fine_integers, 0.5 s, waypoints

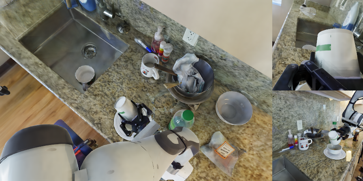R 425 8 169, 18 97 -18, 95 -13 27, 73. Camera 281 -167 933, 28 23 -93, 64 -77 0
42491,847,16880,-13456,-14770,-14218,7268

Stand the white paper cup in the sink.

43066,1985,17094,-14579,-15601,-12638,7278
